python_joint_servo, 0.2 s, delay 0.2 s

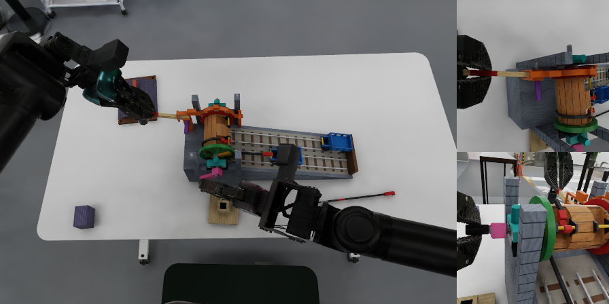R joints -47 -51 82 -127 -129 -6 -25, 354 79 155, 35 79 -51, -4 -53 -85, 14. L joints -67 47 -61 -73 13 14 -82, 539 221 180, -3 -54 -84, -100 6 0, 7. Camera 146 -4 860, 39 4 -92, 2 -100 -4
right.servo_j([-0.812, -0.897, 1.434, -2.213, -2.251, -0.099, -0.432])
right.gripper.move(0.014)
left.servo_j([-1.164, 0.819, -1.061, -1.271, 0.227, 0.251, -1.423])
left.gripper.move(0.007)

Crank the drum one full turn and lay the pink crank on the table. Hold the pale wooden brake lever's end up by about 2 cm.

right.servo_j([-0.827, -0.896, 1.436, -2.160, -2.239, -0.035, -0.349])
right.gripper.move(0.000)
left.servo_j([-1.180, 0.833, -1.076, -1.340, 0.202, 0.333, -1.411])
left.gripper.move(0.000)
